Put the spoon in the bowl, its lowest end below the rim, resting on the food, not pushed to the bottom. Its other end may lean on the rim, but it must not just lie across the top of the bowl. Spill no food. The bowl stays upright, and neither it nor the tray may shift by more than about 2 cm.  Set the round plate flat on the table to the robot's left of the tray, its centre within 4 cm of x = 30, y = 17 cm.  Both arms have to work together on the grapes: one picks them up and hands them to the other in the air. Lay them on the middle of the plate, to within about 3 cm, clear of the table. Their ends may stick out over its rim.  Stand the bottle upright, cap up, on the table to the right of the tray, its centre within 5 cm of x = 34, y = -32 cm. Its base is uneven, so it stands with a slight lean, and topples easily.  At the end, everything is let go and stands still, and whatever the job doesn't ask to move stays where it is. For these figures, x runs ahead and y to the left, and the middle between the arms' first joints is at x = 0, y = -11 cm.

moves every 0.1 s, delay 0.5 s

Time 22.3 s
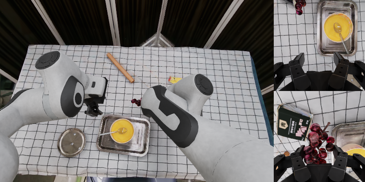C569 R518687302467594507478500402060e547553209 L465673299525596492490494401065e433551204

R479499501 L512500508502498498500
R486499501 L509500505
R493499502 L506501504501498499508
R494498501 L505501504500498499508
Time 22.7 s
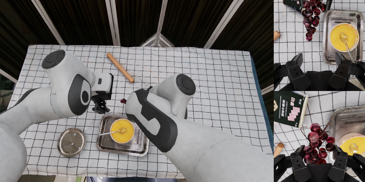C569 R507687302467594508478500402060e544554211 L472673302530595495494497400070e433551206

R491498501 L506501504500499499506
R491498501 L506501503
R494498502 L504500503501499500500
R494498502 L504501503
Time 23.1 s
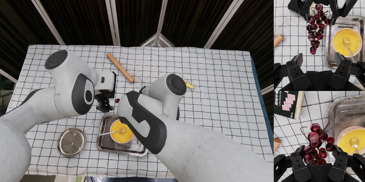C569 R500687302467594508478500403060e542554212 L475672304532595497496499400071e433551207

R493498501 L505501503501498499500
R495499501 L504501502
R498498501 L501501502
R501498502
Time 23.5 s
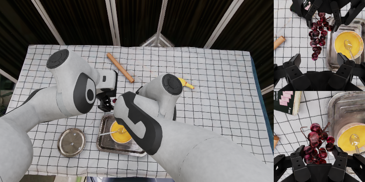C569 R497687302467594508478500403060e541555212 L477672305533594498497499400078e434552208

R501498502
R501498501
R501498501
hold
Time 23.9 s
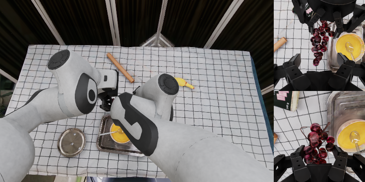C569 R495687302467594507478500403060e541555213 L479672306534594499499500400078e434552208

hold
hold
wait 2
L505513500501500500500
L508523500502500500500
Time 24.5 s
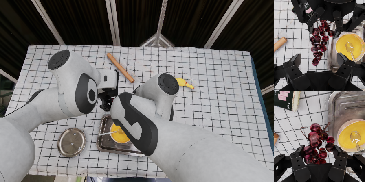C569 R495686303467594508478500403060e541555213 L479672306534594500499500400078e434552209

L508522499
L505515499502499500500
L504510500
L506514499502500500500
L505513500
L503505501
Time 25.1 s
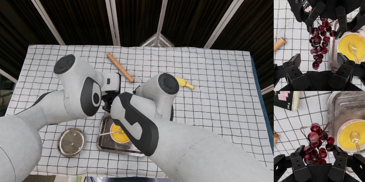C569 R495686303467594508478500403060e541555212 L481678306534594501499501400078e434553212

L502503499
L503505500
L503508500
L503508500
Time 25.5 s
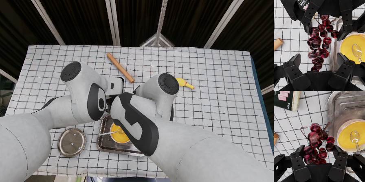C569 R495686303467594508478500403060e541555212 L482684306534594503499503400078e434554216

L503505501
L503503501501499500460
L502501500501499500460
L501501499500500500460
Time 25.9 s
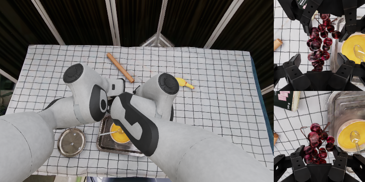C569 R495686303467594508478500403060e541555212 L483686306534594503499504400078e434555218

L500500499500500500460
L500499500500500499460
L500499500500500499460
L499499500500500500460
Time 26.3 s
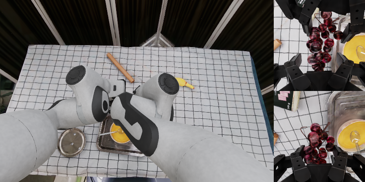C569 R495686303467594508478500403060e541555212 L484688306533594504500504400070e434556220

L499499500500499500460
R499500500499499500525 L499499501500499500460
R500499500499499500525
R500500500500500500525
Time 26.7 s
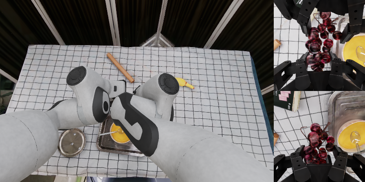C569 R495686303467594508478501402060e541555212 L484689306534594504499504400041e434556220

R501500500501500500519
R501501500501500500509 L501501498
L501501498
hold
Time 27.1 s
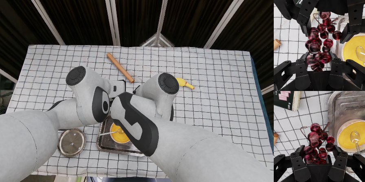C569 R495686303467594507478500402063e541555212 L484688306534594504500504400041e434556220

hold
hold
R505487499
R509474498
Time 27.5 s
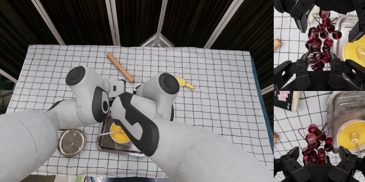C569 R495686302467594507478500402085e541555212 L484688306534594504500504400039e434556220

R518466494 L492500495
R523471491 L484500490
R528488487500502500500 L478500486
R530499485500504501500 L479499486499501500490
R532505483501504502500 L482499487
R531504485501503502500 L481499487
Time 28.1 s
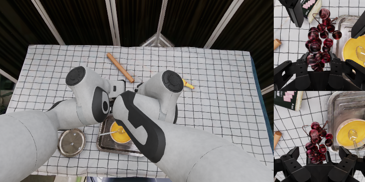C569 R497679302466594508478501402085e543553207 L484689306534594504500504400039e434555220

R530502486501503502500 L480499486
R529502485501503501500 L480499485
R530503485501503502500 L480499487
R530504484501504502500 L480500487499500501490
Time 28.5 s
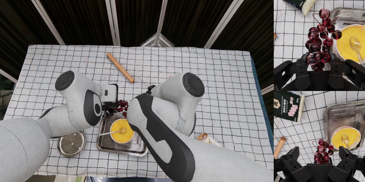C569 R508674297466593509474500403085e549550197 L476689301534594503499503400039e433554215

R530503485501504502500 L480500487
R530503485501503501500 L480499487
R529502485501503502500 L479499487
R531503484501503502500 L480500486499501500490
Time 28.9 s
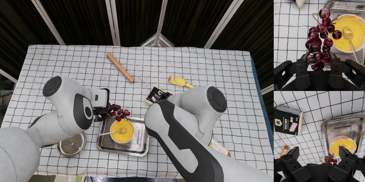C569 R521675291464592512470501405085e552549190 L468689296534594503499503400039e433552210

R530503484501503502500 L481500486
R529503484500503502500 L480499487
R529503485500503502500 L480499487
R531503485501503501500 L480500486
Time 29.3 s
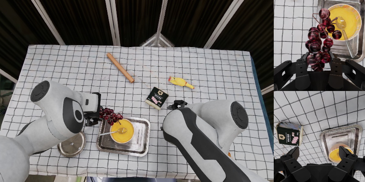C569 R533677285462591516464502407085e555549182 L459689292533594502499502400039e432551206

R531503484501503501500 L480500487499500500490
R529503483500503502500 L480500486
R530503485500503502500 L480500487
R530503485501503502500 L480501486
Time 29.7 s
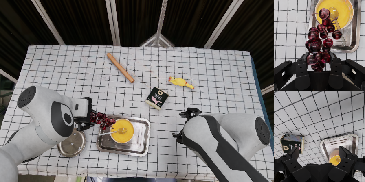C569 R545678278461590519459501409085e558550176 L451689287533594501498501400039e432550201

R530503484501503501500 L480502486499501501490
R529503484501503502500 L479503486
R530503484500503502500 L480505487
R530504484500503502500e496500500 L481506487499500500490
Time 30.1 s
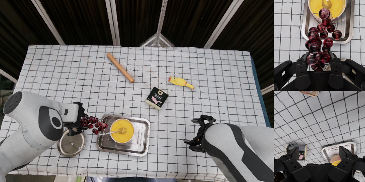C569 R558679272460589522454502411085e559551170 L443689282534594500499501400039e432550198

R530503485500503501500e496499503 L481508487
R530503485501502502500 L481509488
R530503485501502502500 L482512488
R531504485500503502500 L482513489
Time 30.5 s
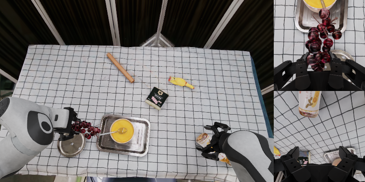C569 R570681266459587526450502414085e559552167 L435690277533594499498500400039e431550195

R530504485500503502500 L483513490
R529504485500503502500 L482513490
R530505485500503502500 L483514490499500501490
R529506485500503502500 L484515490
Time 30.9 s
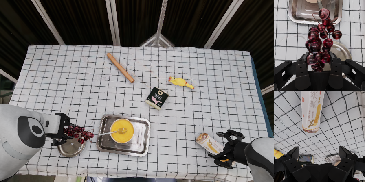C569 R583682259458586529446502416085e558551167 L427694272534594499498499400039e429550196

R517504491 L491509494
R511510495501502501500 L494509496
R508514498501502501500 L496510498
R511519496500502501500 L494513497
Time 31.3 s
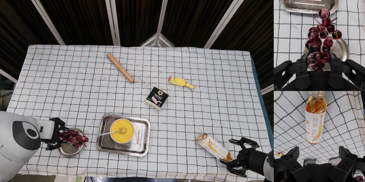C569 R595683253457584533441501419085e560551170 L420699268534594498498499400039e427550200

R507510499 L496509498
R501507503500501501500 L498505500
R498508502 L499505500
R498511500500501501500 L499507499
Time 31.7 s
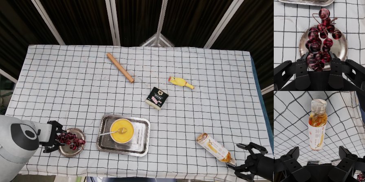C569 R602686249457583535438501421085e563551175 L417703266533594498498498400039e424551204

R499509501 L499506500
R500506502 L500504501
R500507502501501500500 L500504501
R499508501 L500505500
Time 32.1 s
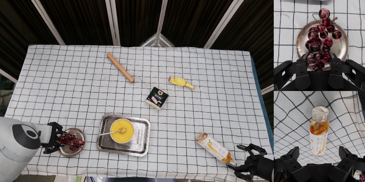C569 R604691249457583536437500423085e566551182 L415706265533594498498498400039e422552208

R500506501 L500504500
R500503500
hold
hold
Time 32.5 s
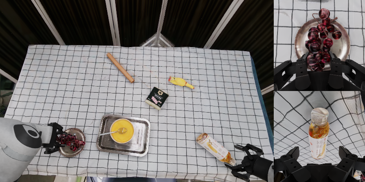C569 R604694249457582537436500423085e567551187 L415709265533594498498498400039e421552211

hold
R496511503 L500500499500500500532
R491522507 L500499499499500500532
R489528510 L500499500500500500532
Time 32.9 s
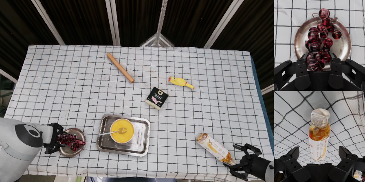C569 R604696250457582537435501424085e568551190 L415710265533594498498498400039e421553212

R492524511 L499498500500501500525
R495514509 L495484500500500500516
R496510505 L490470500500500500507
R496507504 L488466499
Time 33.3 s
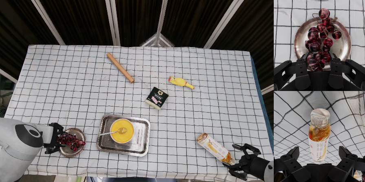C569 R602698250457582538435501424085e568552194 L415710265533594498498498400043e421553212

R498504503500500501460 L489468497
R499502501500500501460 L491473497
R500500501500500500460 L491472499
R500500500500500500460 L492476498
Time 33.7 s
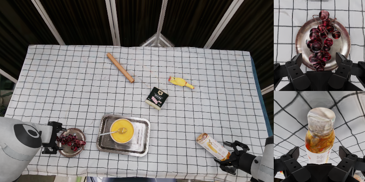C569 R599707253457582537435500424085e569555209 L414706266533594498498499400072e422552209

R500500500500500500460 L495489497
R499500500500500500460 L497491498
R499500500500500500460 L497490499
R499500500500500500460 L495487499
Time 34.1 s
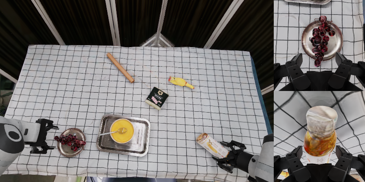C569 R598709254456582537435500424067e570556212 L410693266533594498498499400071e426549195

L496489498
L497493497
L497492498
L496492499
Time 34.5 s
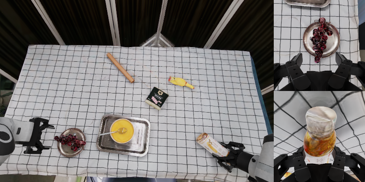C569 R598709254456582537435500424054e570556212 L408687266533594498498499400071e429549189

L496492498
L498494498
L498497498
L499499498
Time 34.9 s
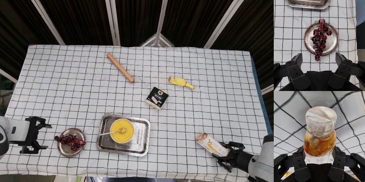C569 R598709254456582537435500424054e570556212 L407683266533594498498499400071e430549185

L498500498
L498500498
L498500499
hold
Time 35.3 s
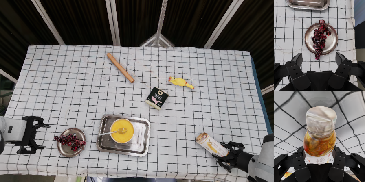C569 R598709254456582537435500424054e570556212 L407681266533594498498499400071e431550183

hold
hold
hold
R496486501494501496490
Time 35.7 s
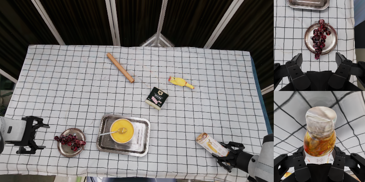C569 R598709254456582537435500424054e569555210 L406681266533594498498499400071e431550183

R492472502488502493490
R486461506486503490490
R484462506486504490490
R486473501484504489490
R483475505482504488490e478498470
R480478509482505487490e477498483
R479485507482505488490
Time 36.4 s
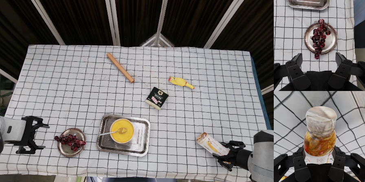C569 R596702255463588528434496425054e566552199 L406681266533594498498498400071e431550183

R479492507483504489490
R480494508485504490490
R480495509485504489490
R479495509485504489490
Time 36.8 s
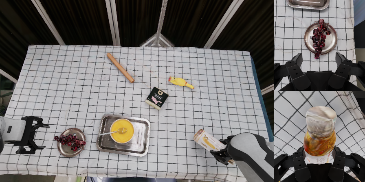C569 R589692257476596510429490430054e560550181 L406681266533594498498498400071e431550183

R478495509484504489490
R479495510484504490490
R479495510484504490490
R479495510485504490490
